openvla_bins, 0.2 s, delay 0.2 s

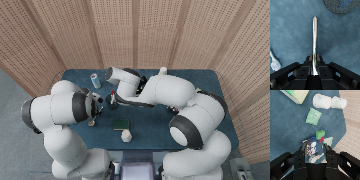R 66 -17 1061, 61 20 77, 47 -87 -14, 36. L -293 184 1199, 2 52 85, 89 39 -26, 7. Camera 1145, -1 -53 -85

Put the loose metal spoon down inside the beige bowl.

128 128 128 128 128 128 108 113 122 113 133 163 144 0
